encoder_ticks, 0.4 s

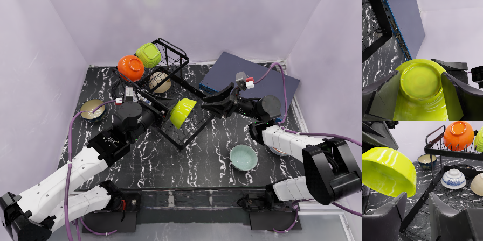R joints 19 82 35 68 -54 26, 287 -49 281, 25 95 21, 97 -23 -13, 31. L joints -42 55 46 -8 -12 -80, 266 71 288, 84 -46 -27, 12 -33 94, 57. Camera -126 25 850, 51 2 -86, 0 -100 -2
2261,2976,2448,2824,1433,2348,31,1575,2669,2575,1958,1913,1138,57

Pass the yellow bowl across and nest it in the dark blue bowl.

2271,2992,2445,2842,1426,2367,30,1561,2666,2552,2017,1903,1108,41
